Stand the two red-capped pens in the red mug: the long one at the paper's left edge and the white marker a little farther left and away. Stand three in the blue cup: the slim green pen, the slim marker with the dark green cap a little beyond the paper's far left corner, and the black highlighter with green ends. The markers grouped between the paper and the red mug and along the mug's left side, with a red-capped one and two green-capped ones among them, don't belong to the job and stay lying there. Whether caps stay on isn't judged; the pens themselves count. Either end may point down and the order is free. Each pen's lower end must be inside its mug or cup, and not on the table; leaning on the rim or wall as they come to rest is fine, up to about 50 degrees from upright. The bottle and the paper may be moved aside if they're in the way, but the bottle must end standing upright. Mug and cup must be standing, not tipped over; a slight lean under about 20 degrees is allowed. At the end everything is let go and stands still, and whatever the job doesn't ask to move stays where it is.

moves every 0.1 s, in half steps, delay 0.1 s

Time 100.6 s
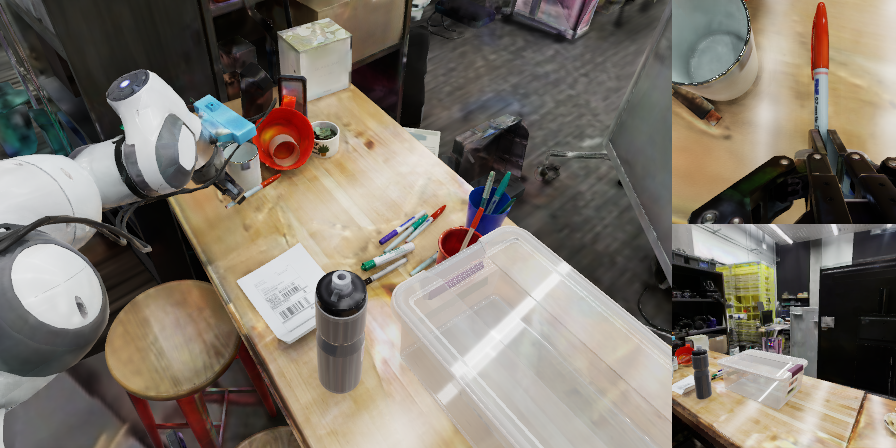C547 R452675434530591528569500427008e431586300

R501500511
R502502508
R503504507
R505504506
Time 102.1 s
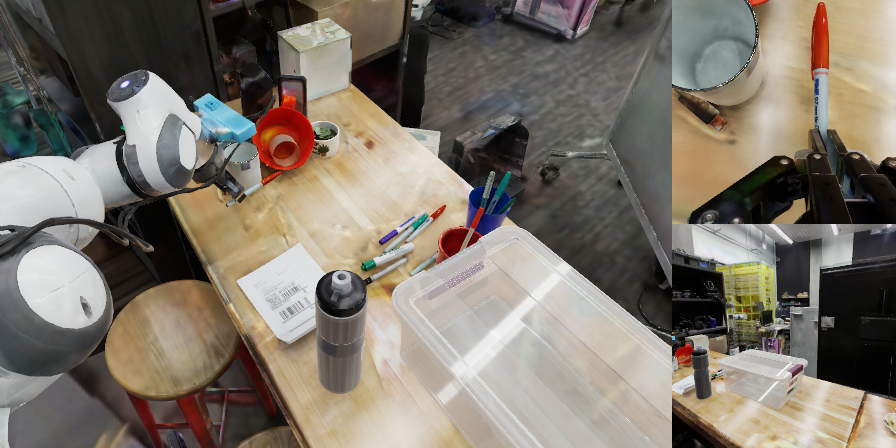C547 R453675436530591529568501427008e432587301

R537438485516554506492
R536438477515558509492
R534440469516558510492
R534442464517558512492
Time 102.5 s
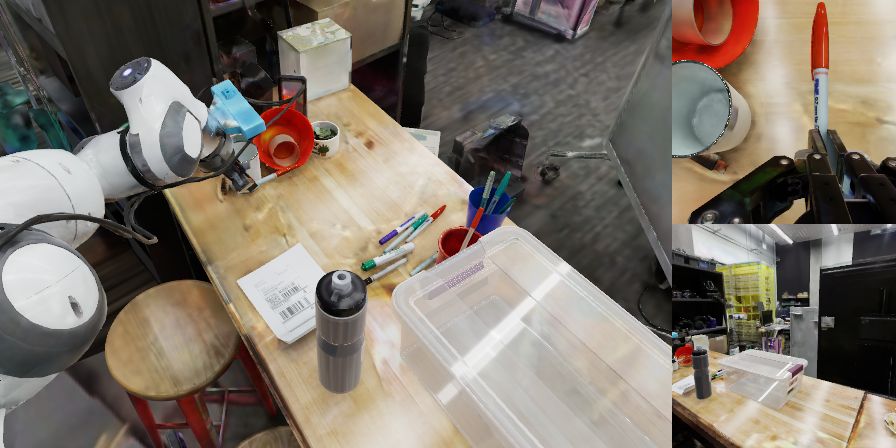C547 R460668437536588530550509414008e431586300

R537446461517558512492
R542450457517560514492
R545452453517560514492
R546456452518560516492
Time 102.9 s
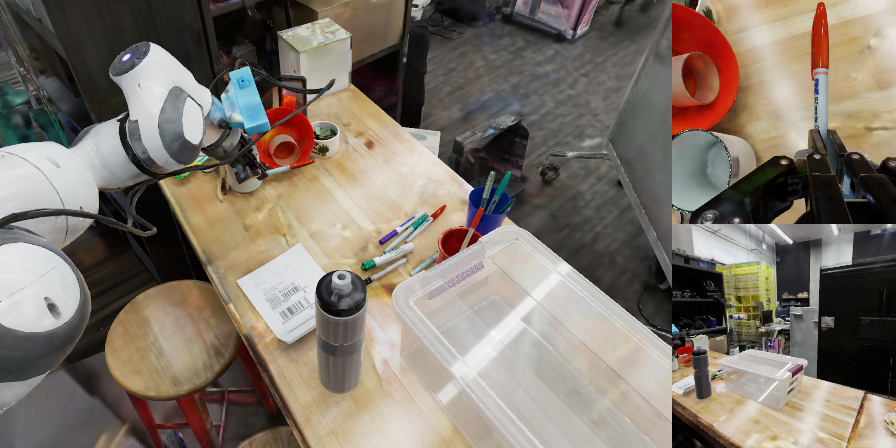C547 R466660436541586530527520406008e430585299

R548458452518560516492
R550460451520560515492
R550460451520560515492
R550462451522558514492
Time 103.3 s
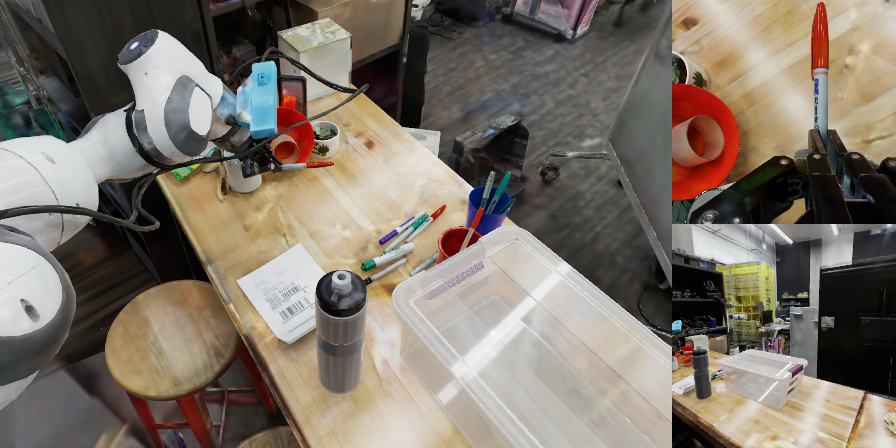C547 R474655435545585528504530405008e430584299

R550464451522558514492
R552466450524558513492
R555468451524558513492
R555470453526558513492
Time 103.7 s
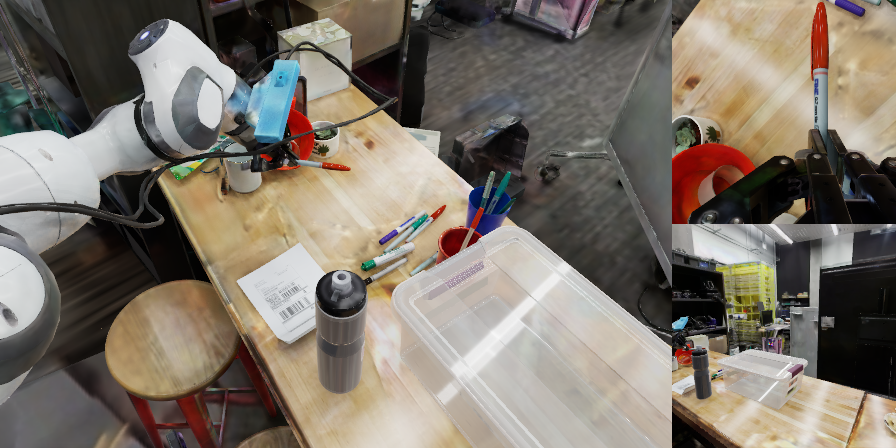C547 R483649432549583527477542412008e429582297

R555472453527558512492
R558474454527558512492
R559476456528558509492
R561478456528558509492
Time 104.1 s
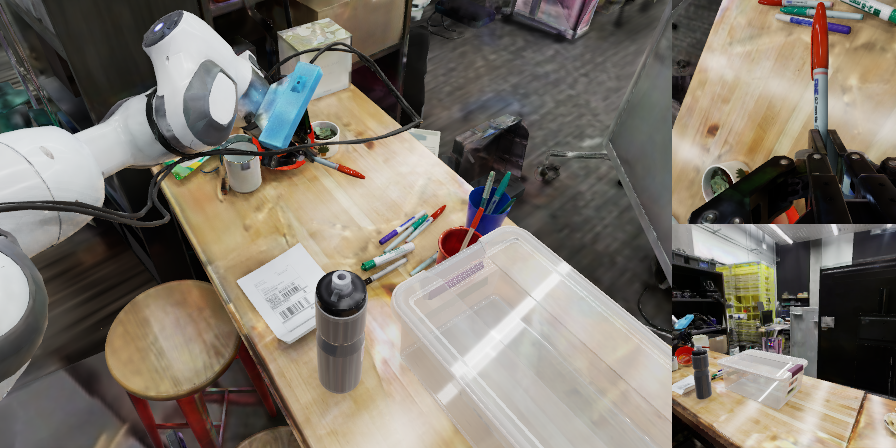C547 R491644429552582525455551427008e429581297

R561478456530558508492
R564480457531558506492
R564480457531556506492e471524494
R564482457533556505492
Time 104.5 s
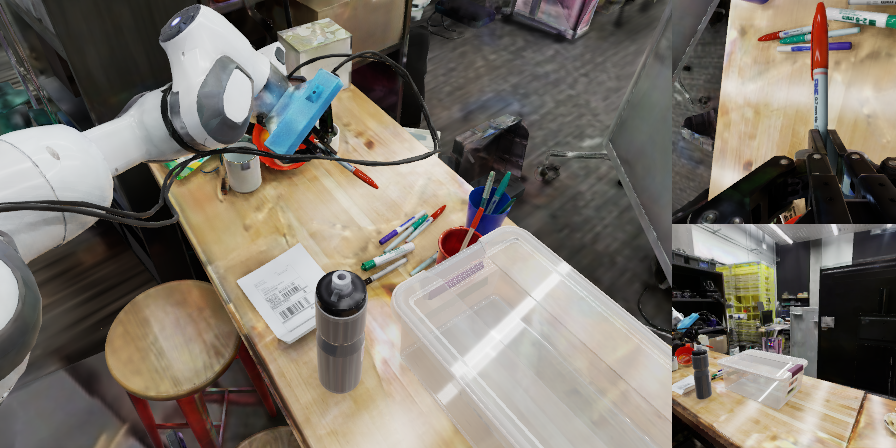C547 R500641426555580524437558448008e429582297

R567480458532556503492
R567480458534556502492
R567480458535556504492
R567480458535556504492
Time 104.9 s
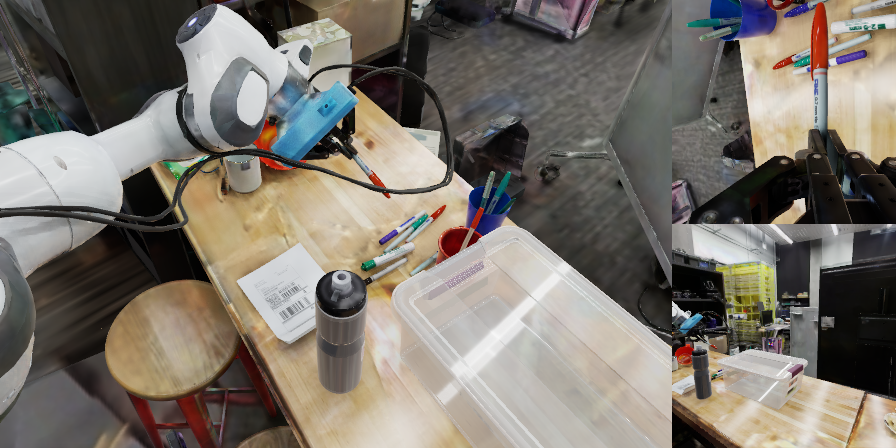C547 R508638424558578523428563470008e428584298

R570480457537554503492
R574482460537554503492
R577482461538554502492
R579482462540554501492
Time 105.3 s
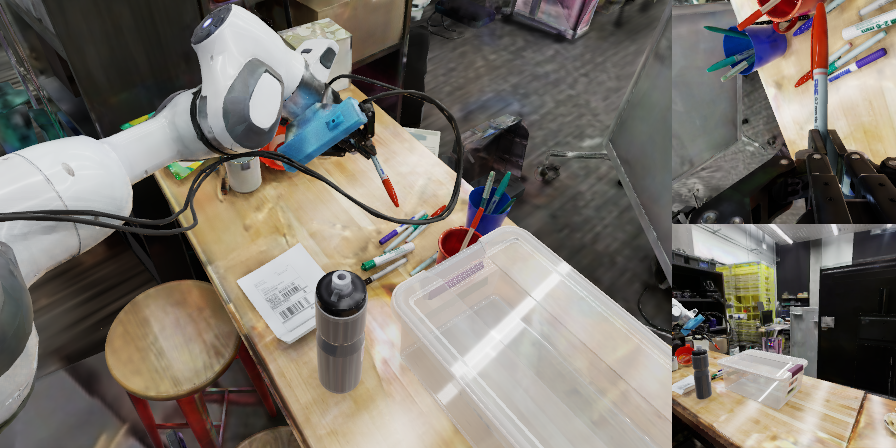C547 R518636421562575521423564501008e428587299

R580482463540552501492
R580484463542552501492
R580482463542552501492
R580482463544550500492
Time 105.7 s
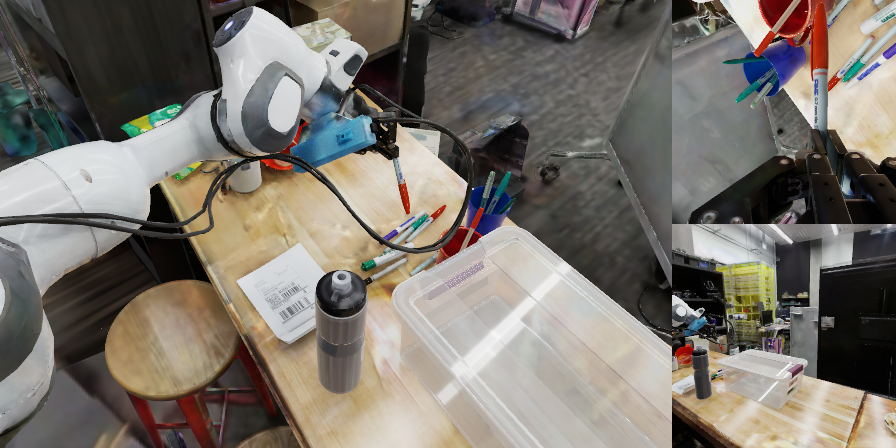C547 R527634419566573519425560529008e429590301

R580482463545550497492
R582484463545550497492
R581484461545550497492
R581484461547550496492
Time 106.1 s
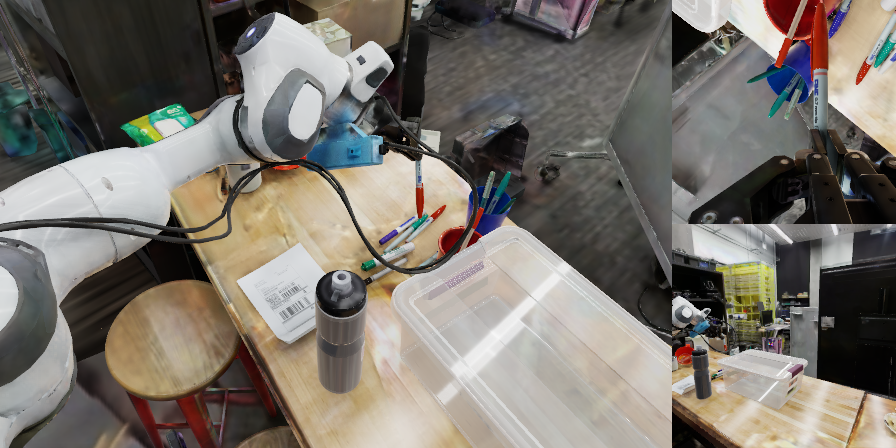C547 R537633416569570518434551555008e431593303

R581484461547548496492
R581486461547548496492
R581488461548548495492
R586498458547546496492
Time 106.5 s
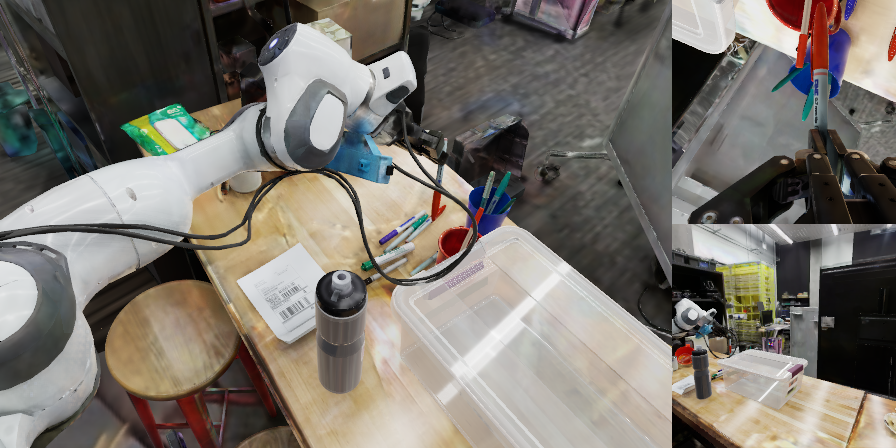C547 R547634414572567517447538576008e434597305

R593508458547544496492
R577532461535534495492
R559554464523524494492
R537562470515516495492e495534502
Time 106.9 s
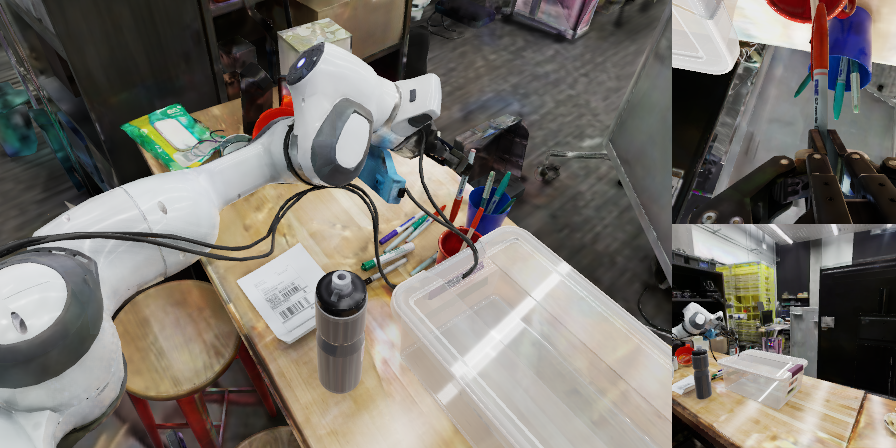C547 R557639412575565515460525588008e437602307

R522568472514512496492e491528500
R516562473512510497492
R516546468509510496492
R518534468509512496492
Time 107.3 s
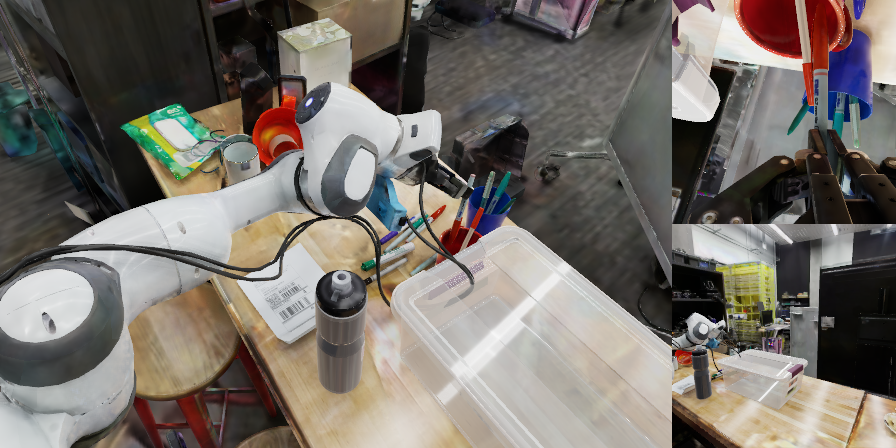C547 R559652412575564516461522589008e438607308

R519522469509512496492
R520516471509512496492e492500497
R518510472509510496492e494494496
R518502472507510497492
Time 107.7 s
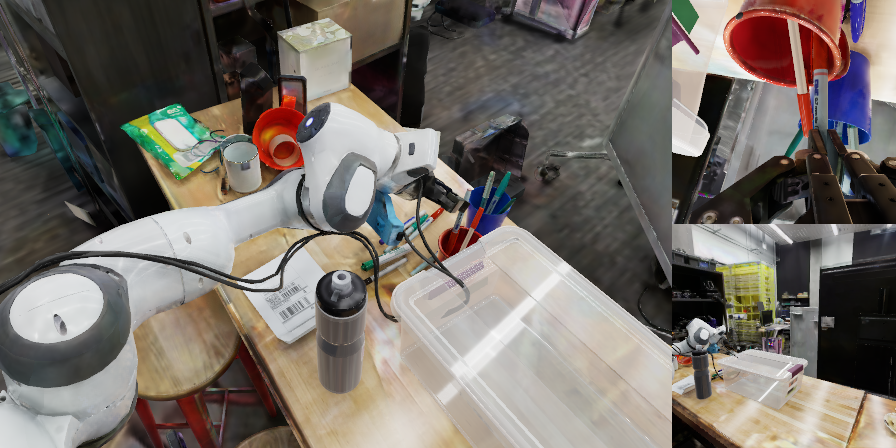C547 R559659411575564516462522590008e439610308

R515500471508510498492
R514496472508510498492
R512496473508510498492
R512498473507510497492e494482496
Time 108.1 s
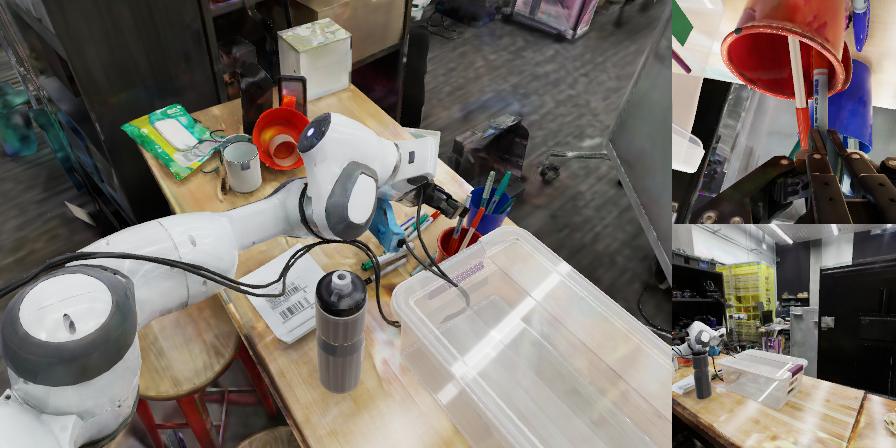C547 R559662411576563517462522590008e439611309

R514496474507510497492e494480496
R513492474508510498492
R512486473507510501492
R512480473508510503492
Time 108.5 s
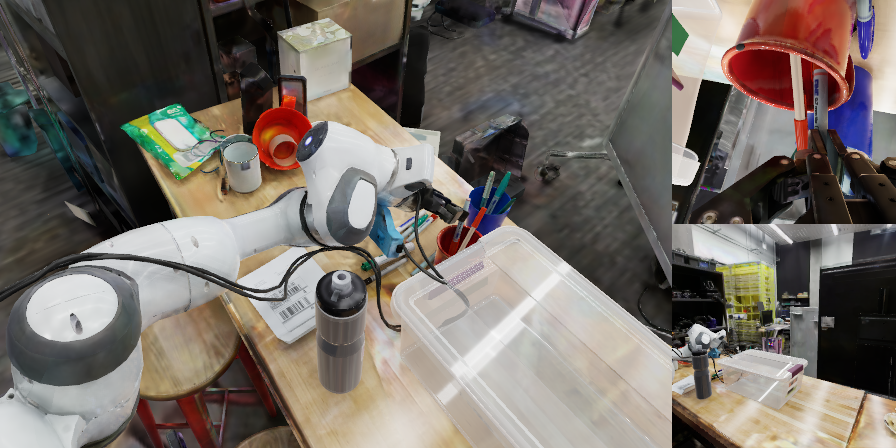C547 R560665411577562516462523590008e439611309

R510478473508510503492
R510478473508510503492
R508480474505508502492
R502486479503506503492
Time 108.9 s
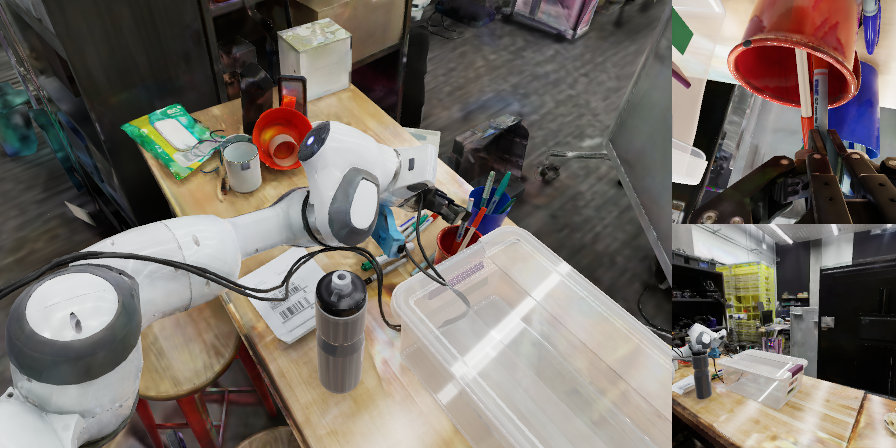C547 R561663410577561516465521591008e439610309

R496494486
R490500493
R492502497
R496502500
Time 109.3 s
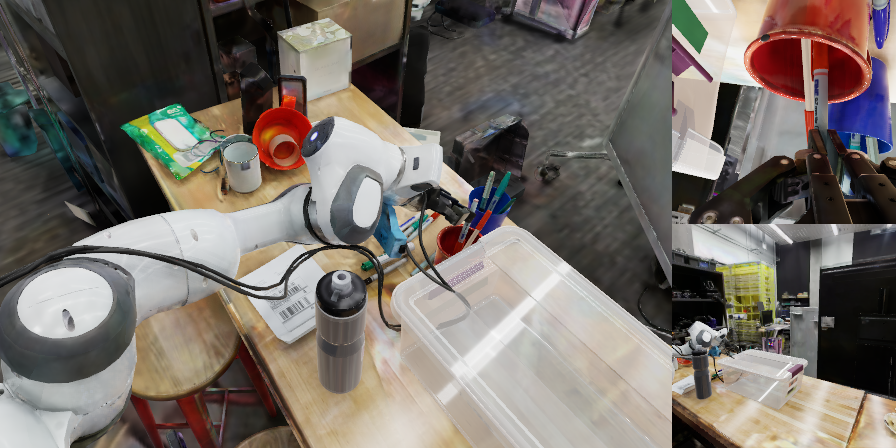C547 R561662408577563515466519592008e439607308

hold
R505500502
R505500502
R506500504
R506500504
R506500504
R506500504
R506500504
R506500504
R503500503
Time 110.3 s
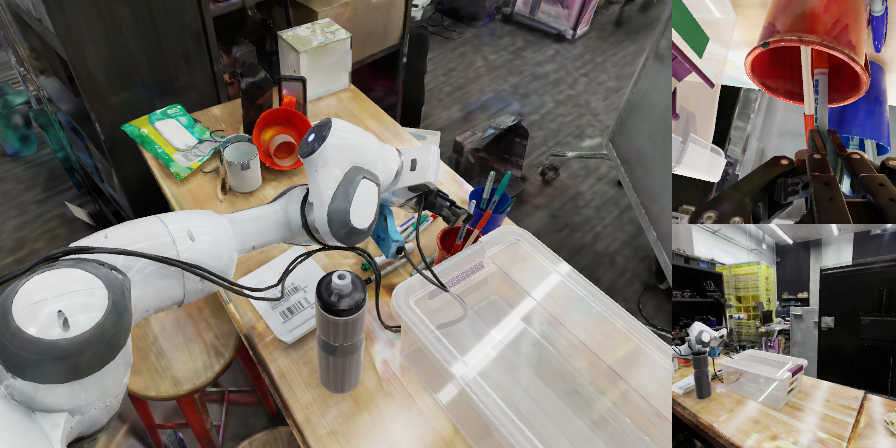C547 R560662408576563515466519592008e438607308

R502500504
R500500504
R500500504
R502500504499500498521
R502500504499500498521
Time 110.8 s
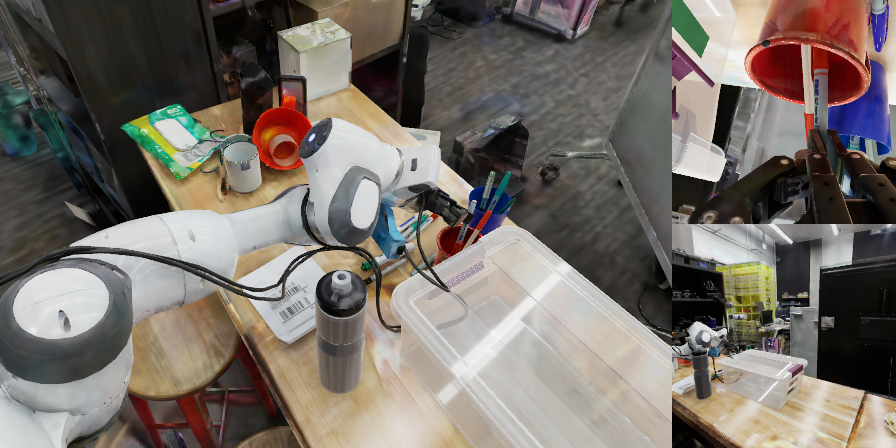C547 R560662408577563515466519592008e438607308

R503500501499500498521
R503498501499500498511
hold
hold
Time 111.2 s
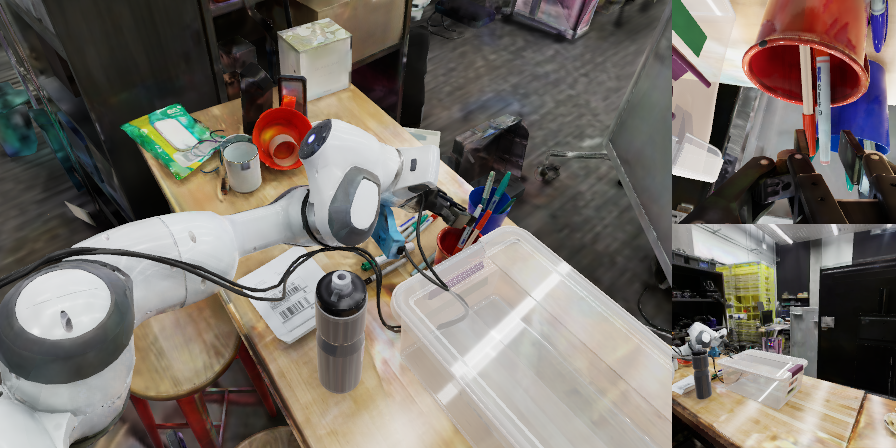C547 R561662408577562515466520592029e438608308

hold
hold
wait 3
R490484498
R482466495
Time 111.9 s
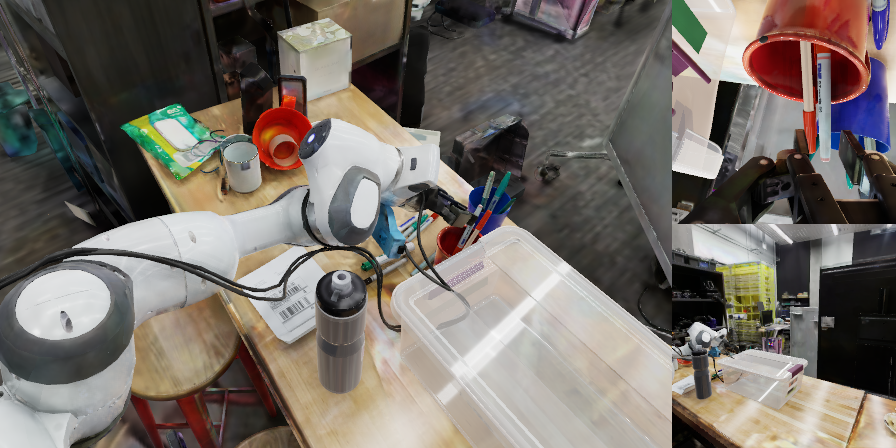C547 R561662408577562515466520592030e438608308

R465438492501500502540
R449420486499502503540
R430408477498502505540
R419406467497502508540
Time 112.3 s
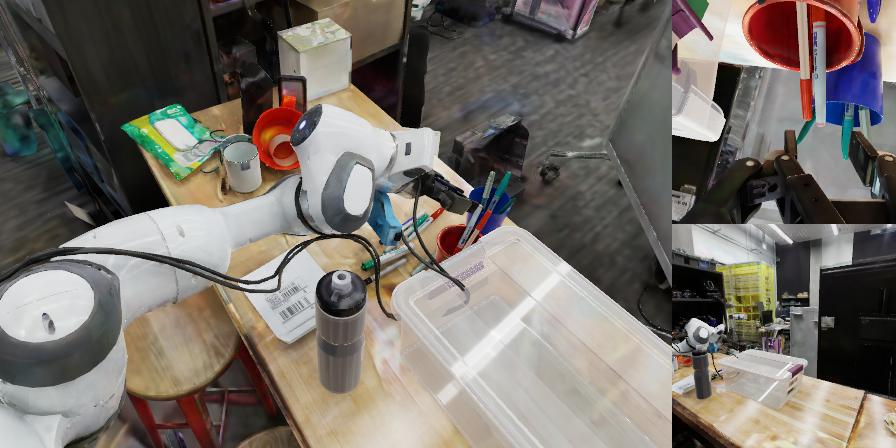C547 R558652410579559516466520592050e436606307

R414408460498502510532
R413412454499502512520
R438448456497502512508
R464480459497502512500
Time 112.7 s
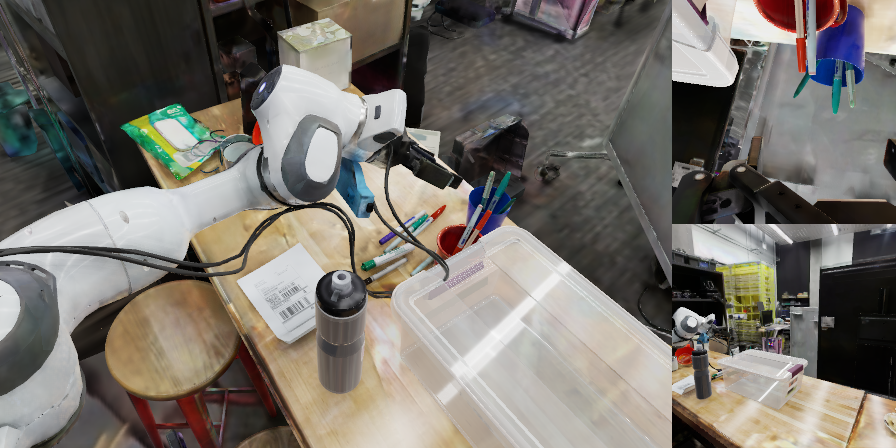C547 R547636410580557517467520592087e428601303

R486508465495502513500
R501518469496502511500
R503520472496502511500
R498518477496500511500
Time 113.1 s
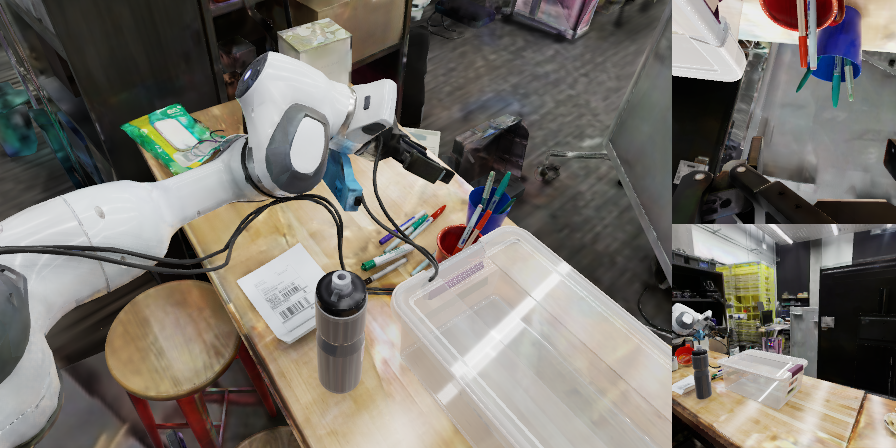C547 R544633408580558516467520592087e425598301

R493516481496498511500
R491512489498498510500
R489506494497496508500
R490502498498496505500
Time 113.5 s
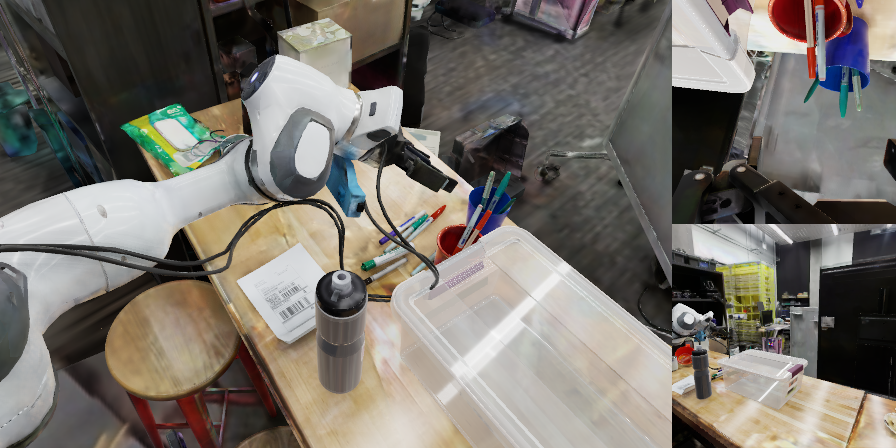C547 R545635405578561514468519593087e425597300

R494500501
hold
hold
R505500502
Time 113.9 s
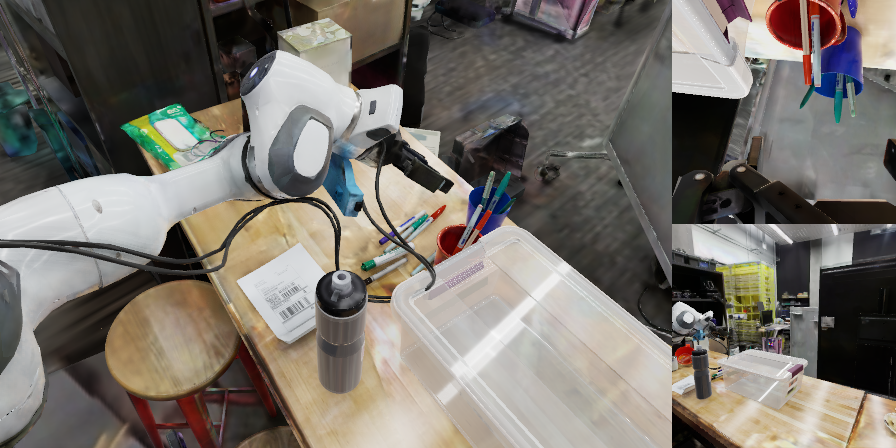C547 R543635405576563515466519592087e425594299

R505498502
R505498502
R505498502
R505498502
R505498502
R505498502
R505498502
R505498502
R505498502
R505498502
R505498502
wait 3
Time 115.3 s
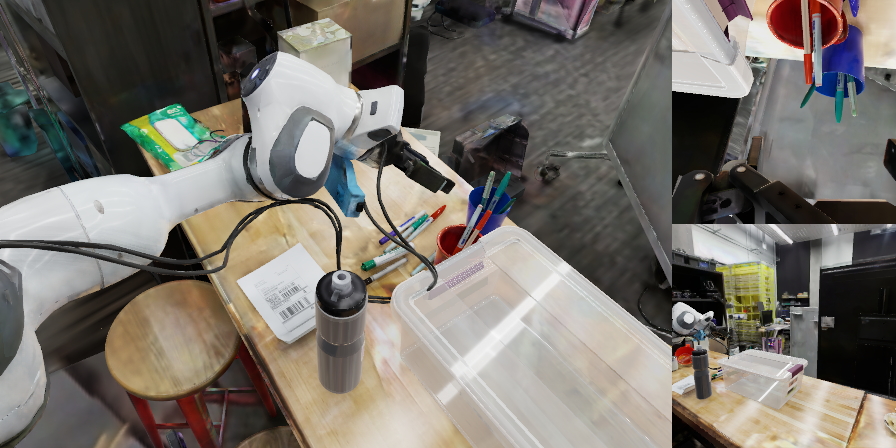C547 R544635405576563515466519592087e425594299

hold
hold
hold
hold
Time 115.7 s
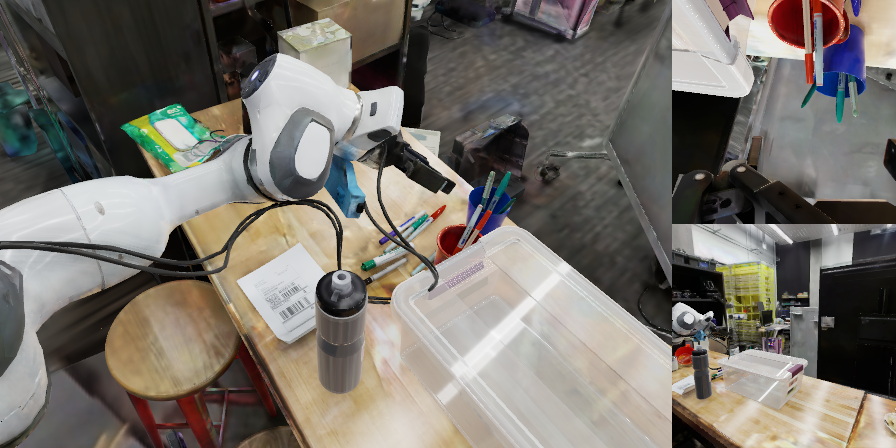C547 R544636405577562515466520592087e425595300

done
